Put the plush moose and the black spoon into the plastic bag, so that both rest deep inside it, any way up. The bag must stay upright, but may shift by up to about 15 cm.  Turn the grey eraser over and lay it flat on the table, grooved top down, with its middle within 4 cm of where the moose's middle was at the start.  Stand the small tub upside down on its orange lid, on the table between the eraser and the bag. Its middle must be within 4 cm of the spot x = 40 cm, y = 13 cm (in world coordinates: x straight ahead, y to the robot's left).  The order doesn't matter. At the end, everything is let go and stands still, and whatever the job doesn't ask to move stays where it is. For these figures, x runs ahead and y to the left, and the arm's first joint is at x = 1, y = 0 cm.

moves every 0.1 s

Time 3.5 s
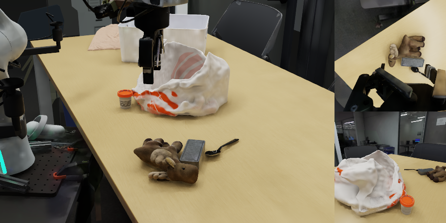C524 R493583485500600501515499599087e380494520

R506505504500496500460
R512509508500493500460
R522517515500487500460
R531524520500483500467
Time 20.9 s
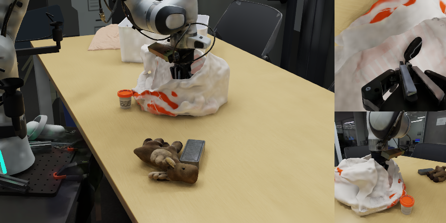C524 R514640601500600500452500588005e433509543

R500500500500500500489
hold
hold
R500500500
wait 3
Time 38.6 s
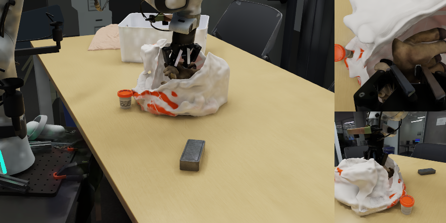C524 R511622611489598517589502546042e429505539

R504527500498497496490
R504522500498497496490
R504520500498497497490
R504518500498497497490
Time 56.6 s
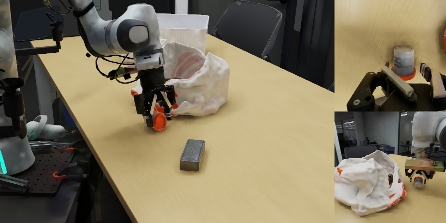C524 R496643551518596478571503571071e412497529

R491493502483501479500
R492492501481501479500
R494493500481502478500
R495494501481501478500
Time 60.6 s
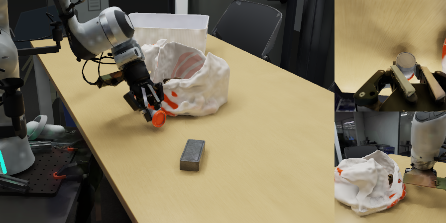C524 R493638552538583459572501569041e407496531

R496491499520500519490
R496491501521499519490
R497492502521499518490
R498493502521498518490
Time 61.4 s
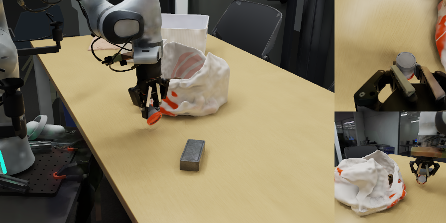C524 R489635552501600498573501568041e402495524

R502496508520498518490
R504498508520498518490
R506501507520498519490
R508503507520499519490
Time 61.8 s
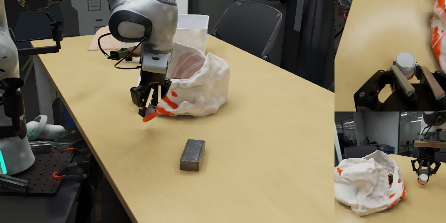C524 R486633553483597518572500569041e406495523

R509505507520499519490
R511506505520499519490
R511507504521499519490
R512507504521500519490
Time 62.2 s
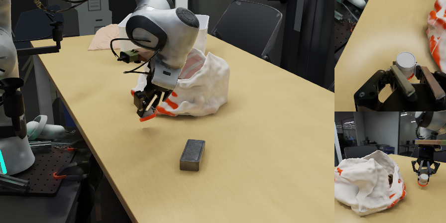C524 R484634554464587535572502569041e417498526

R513508504522500519490
R513507504522500519490
R513508504522500518490
R513509504522501518490
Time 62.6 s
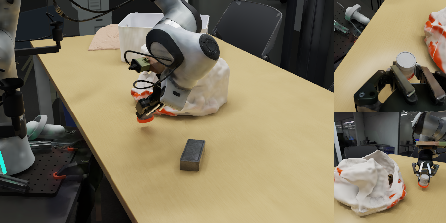C524 R483634554449570550572502570041e430505527

R514511505517501513490
R515512505512501508490
R515512507508500504490
R513509508506500502490
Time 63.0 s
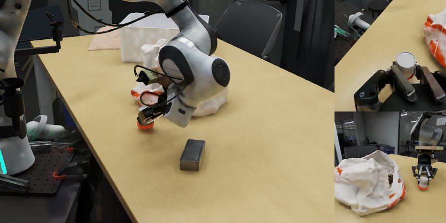C524 R484638553443561555571503570041e440511528

R512505508506501501490
R511502506505501501490
R511500505505502500490
R511499504505502500490
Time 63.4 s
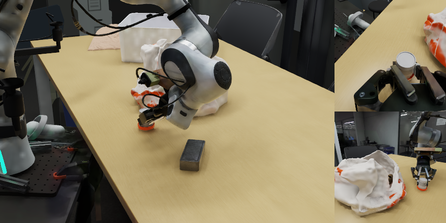C524 R484639554442560555571503571041e441512528

R511499504505502500490
R510499505505502500490
R509500503504501500490
R506501502
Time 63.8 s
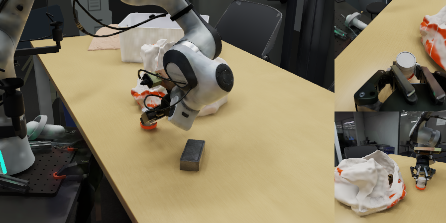C524 R486639555443558558572501570041e442513527

R503502501
R501501501
hold
hold
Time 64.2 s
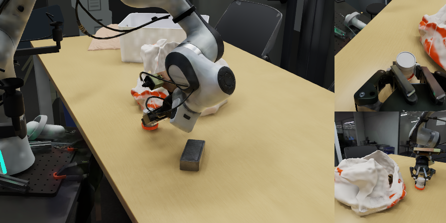C524 R487640555443557559572500570041e444514527

hold
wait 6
R499499500500501500530
R499498500500501500530
R499498500500501500530
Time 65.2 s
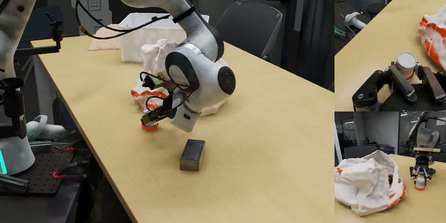C524 R487640555443557559572500570053e444514527

R499498500500501500523
R503488496500501500513
R506479492
R512463485
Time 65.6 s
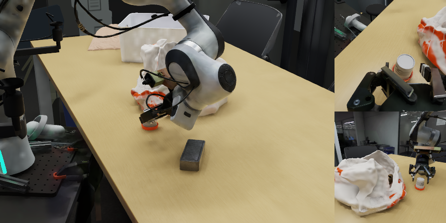C524 R488636555443557560572499569071e442513526

R518451479
R521452473497503501500
R521459468496505501500
R519478463495510501500
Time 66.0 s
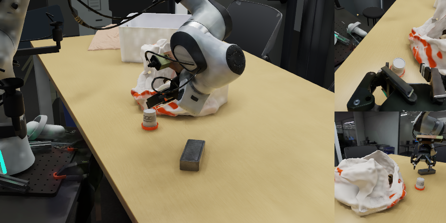C524 R494622548447557563575497566071e438510523

R517495458495515501500
R516507456495519502500
R517513456496522502500
R520516459496524501500
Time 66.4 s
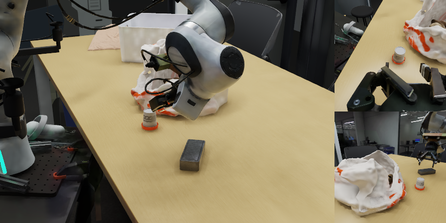C524 R499621535459558570586499551071e437509518

R520517461496524500500
R521518462496524501500
R521517462496525501500
R521517461496525501500
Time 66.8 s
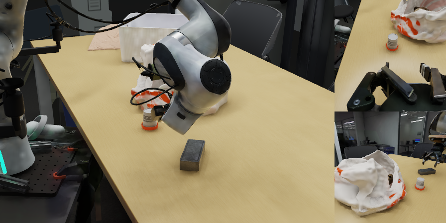C524 R505623522478560577596499529071e436509513

R521518460496525501500
R520518459496525502500e504504494
R519518461496523502500e505505495
R515516471497517502500
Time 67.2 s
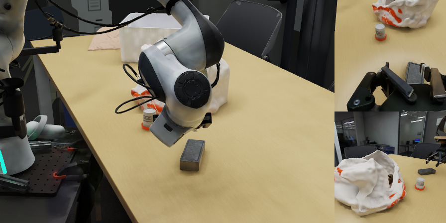C524 R510625510497561579600498505071e435509510

R514517476497515502500
R514517480497514503500
R513517480497513503500
R511516481497511503500
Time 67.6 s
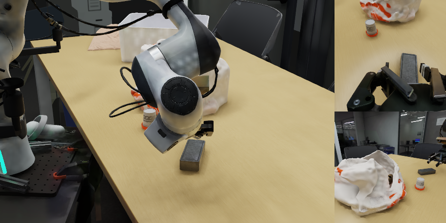C524 R513627504507562578600499493071e435509509

R508514484497509502500
R507513486497508502500
R507513488497507502500
R507513488498507502500
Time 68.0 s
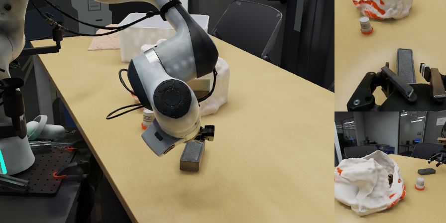C524 R514628501512563577599498486071e435509508

R507513488498507503500
R506513487498507503500
R505513488498506503500
R505512491498505502500
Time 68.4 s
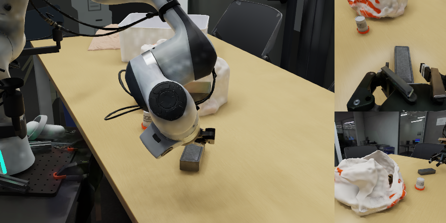C524 R516628499515563576598499481071e435509508

R504512494498503502500
R503512495498502502500
R503512496498502502500
R503512496498502502500
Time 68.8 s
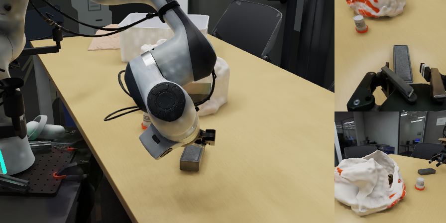C524 R516629498516563576598499480071e436509508

R502510497498502502500
R502507499
R502503500
R502501501
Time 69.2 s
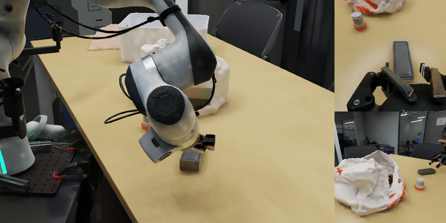C524 R516632497517564575598500478071e437510508

R502499501
R502499501
R502499501
R501499500
R501499500
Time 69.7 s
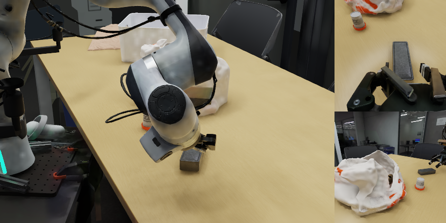C524 R516631497516564575598500479071e437510508

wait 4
R501506503500499500500
R502512506
R503518509500498500500
R504521510
R503521508
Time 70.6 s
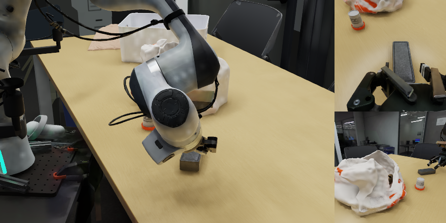C524 R517635500515565575598501479071e439512508

R503518506
R502514503
R502512503500498498500
R502511503500498498500
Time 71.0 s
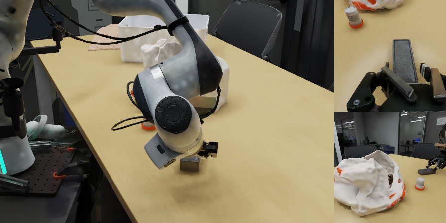C524 R518639502515565575598503479071e441513509

R502511503500497497500
R502511503500497497500
R501509502500498497500
R501507501500498497500
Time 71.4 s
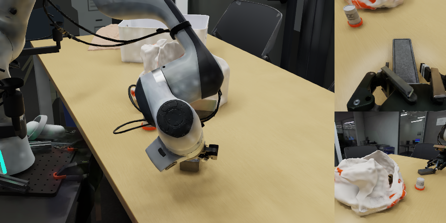C524 R518641503514564575598503479071e443514509

R501505500500498497500
R500503499499498497500
R500503499499498497500
R500502500500498497500
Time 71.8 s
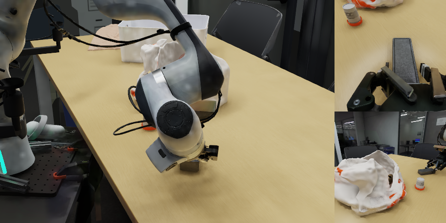C524 R518641503515565575598501480071e443515509

R500502500
R500502500
hold
hold
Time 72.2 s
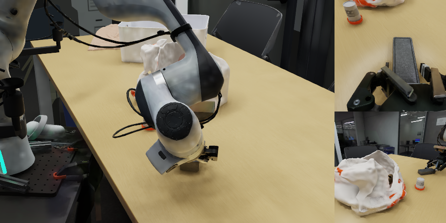C524 R518642503515564575598500481071e443515509

hold
hold
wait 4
R499499500500500501460
R499499500500500501460
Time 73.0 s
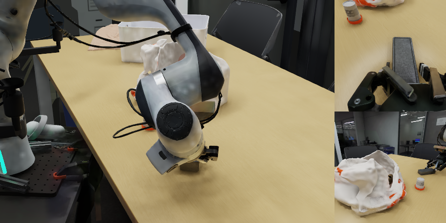C524 R518642503515564575598500481063e443515509

R499499500500500501460
R499499500500500501460
R499499500500500501460
R498499501500500501460
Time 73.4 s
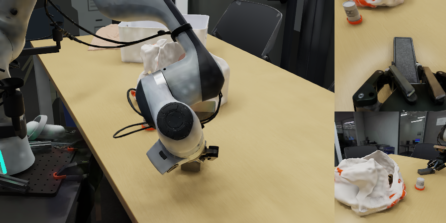C524 R519642503515564575598499481047e443515509

R498491501497500501460
R497482501494499502460
R496477501486498503490
R495474502479497504490
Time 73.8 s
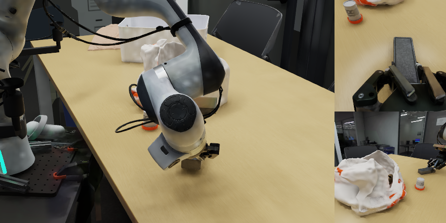C524 R519640501513569571598500482047e441513510

R493472505474497504490
R490472508473497504490
R487474508473497504490
R485476506473497503490
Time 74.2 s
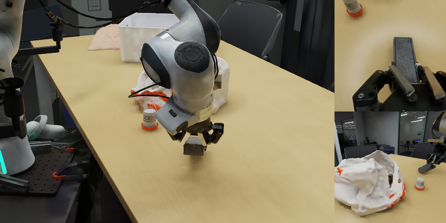C524 R519633502506586550599501487047e431505516

R485479504474497503490
R486480503474497502490
R487482503474497501490
R488483503474497500490
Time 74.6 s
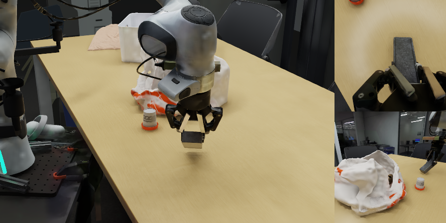C524 R518628502500597524600502491047e422501519

R489485504475496500490
R490486504475496500490
R491488504475496499490
R492489504475496499490
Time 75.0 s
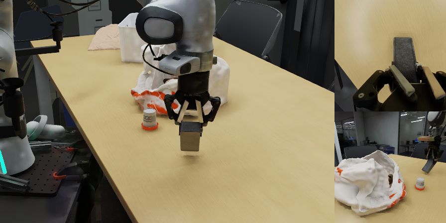C524 R516625501497600497600503494046e417498521

R493491505476496498490
R494493506476495498490
R494495506476495498490
R493496506476495499490
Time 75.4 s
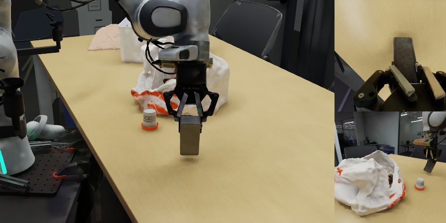C524 R516623501499595470600501498046e415498522

R493497506476495499490
R494498505475495499490
R495501504475495500490
R496504504474495500490
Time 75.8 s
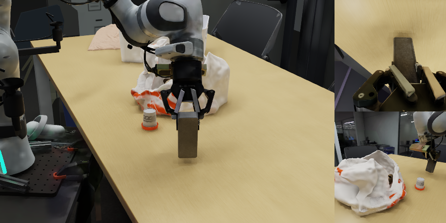C524 R514622501501585447600500502046e416498525

R498508504481496500490
R500510504488497500490
R501510502494498500490
R502508500496498500490
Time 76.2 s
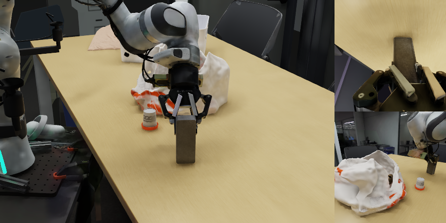C524 R513626501502578437600500503046e420499529

R503505501497498500490
R503502502498497500490
R503502502498497500490
R502502503
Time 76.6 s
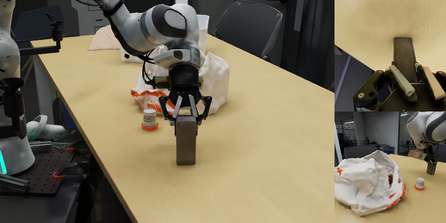C524 R514626501502577436600500503046e420500529

R502502503
R502502503
R501501503
R501501503
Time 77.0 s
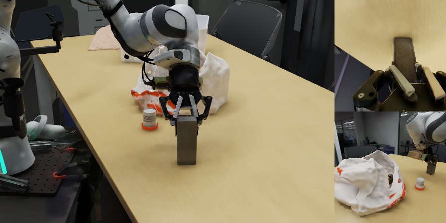C524 R514626501503576435600501505046e421500530

R500501502
hold
hold
hold
